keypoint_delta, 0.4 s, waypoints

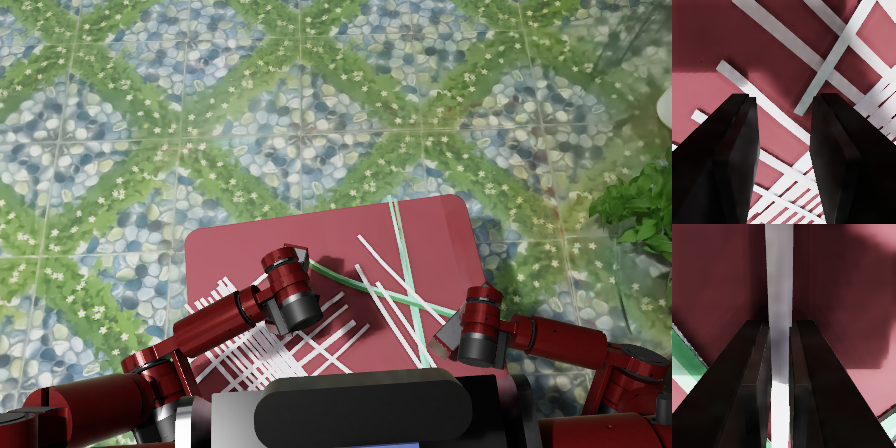R 237 1233 260, 1 100 0, -71 0 -70, 7. L -94 1165 301, 0 100 0, -20 0 -98, 22. Camera 1246, -1 93 38, 100 1 0

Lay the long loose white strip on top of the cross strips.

R500490500495500495505500505 L500500500
